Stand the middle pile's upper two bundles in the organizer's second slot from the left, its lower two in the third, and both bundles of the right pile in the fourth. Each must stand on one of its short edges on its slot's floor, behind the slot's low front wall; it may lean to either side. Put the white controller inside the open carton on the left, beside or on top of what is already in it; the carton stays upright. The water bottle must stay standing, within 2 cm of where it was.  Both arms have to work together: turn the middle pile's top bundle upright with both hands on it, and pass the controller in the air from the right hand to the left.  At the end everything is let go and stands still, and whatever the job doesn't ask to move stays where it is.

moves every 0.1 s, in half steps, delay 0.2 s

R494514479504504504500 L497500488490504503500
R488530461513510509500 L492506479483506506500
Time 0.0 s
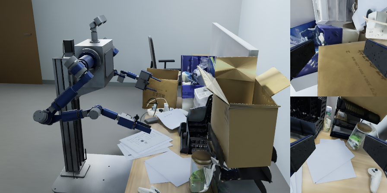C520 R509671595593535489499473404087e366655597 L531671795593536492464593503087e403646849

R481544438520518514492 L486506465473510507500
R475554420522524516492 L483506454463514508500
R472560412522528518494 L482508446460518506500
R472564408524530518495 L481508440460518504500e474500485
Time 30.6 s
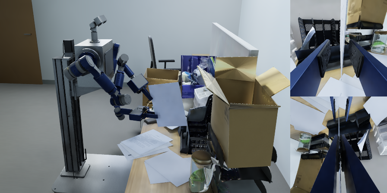C520 R512655673564572474541496591001e460644640 L525682670591494459459503409031e433664766

hold
L481500514
L461502528
L452502556
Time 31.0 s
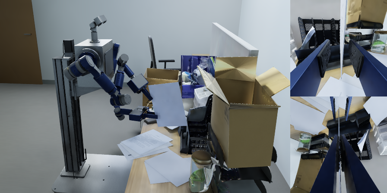C520 R512655673564572474541496591002e460644640 L524682671591494459459503409031e431665768

L452498578
R509502509491496495499 L462496595504500502500
R518502520485490490499 L471492604504502504500e428506598
R533498529478482484499 L477490607505502506500e432496600
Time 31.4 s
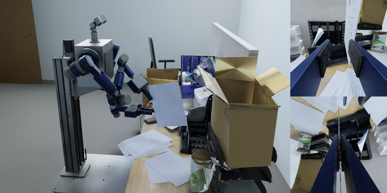C520 R513655674565571473541497591002e460644640 L515681684591494459459504409031e421668781

R548496535472478481499 L484490610509500505500
R570492533472476481499 L490488612509502505500
R588486529474474483499 L494486611509502507500
R602478513487478493499 L496484611511502509500
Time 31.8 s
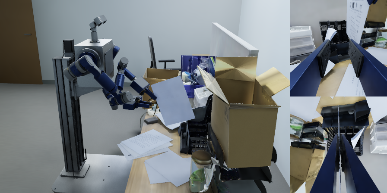C520 R522655680576558472528509596002e462642639 L511677708591498458458507409031e408667802

R610474498498482504499 L496484611513502511500
R609476482507490511499 L497488605513502511500
R604478473514496519499 L499488599513504513500e463454570
R595488470517498522499 L498490575511504511500
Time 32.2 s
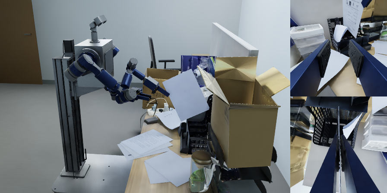C520 R544650682582554481513515598002e469636634 L511673732590508457457512411031e398660821

R589498470517500524499 L498494555509502509500
R572516478512502521499 L499498528504500504500
R557530486510502519499 L499500506
R545562491504500518499
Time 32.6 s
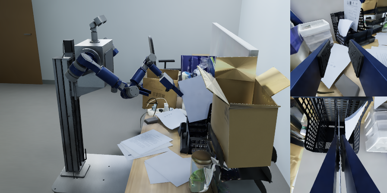C520 R564649676572569488510506599002e476628631 L511670747588517456454516413031e392653831

R540582496502500516499
R526586499500500514499
R516582502499500510499
R511562505499500506499
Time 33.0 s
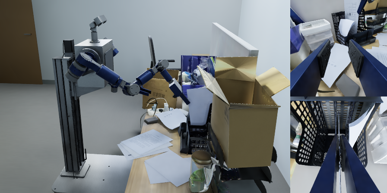C520 R574664674562578490510505599002e478624633 L511671747589517457454516412031e392652832

R506540503
R504532502498500502499
R504532502
R502518502
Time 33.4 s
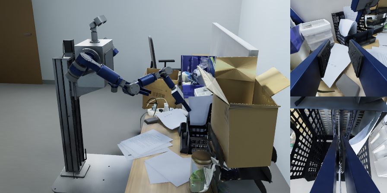C520 R576676674558580489510506599002e478624635 L511671747589517457454516412031e392652832

hold
hold
hold
R500500500500500502514
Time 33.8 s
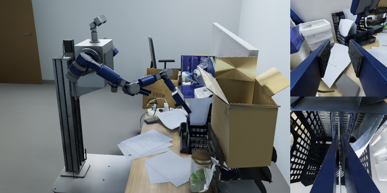C520 R576679675558581489510507599002e478623636 L511671747589517457454516412031e392652832

R500500500500500502508
hold
hold
hold
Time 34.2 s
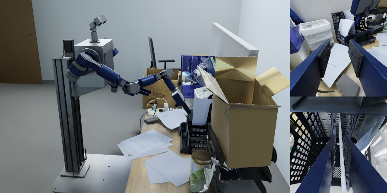C520 R576680674557581489510507599010e478623637 L511671747589517457454516412031e392652832

hold
hold
R482496502
R462494504502502498500
R440500504507510493500
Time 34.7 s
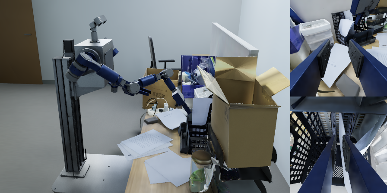C520 R576679674558581489510507599009e477624636 L511670747589517457454516412031e392652832

R422504506511516489500
R416514507514522484500
R416518507520526480500
R420522507524528477500
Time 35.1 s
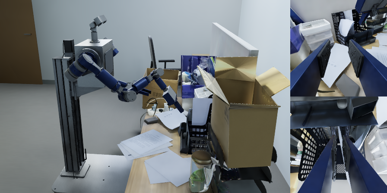C520 R562678677562577489519498598009e470636632 L511670747589517457454516412031e392652832

R426526506524528477500
R430528506524526477506
R432526507525526475506
R430528508527524475509
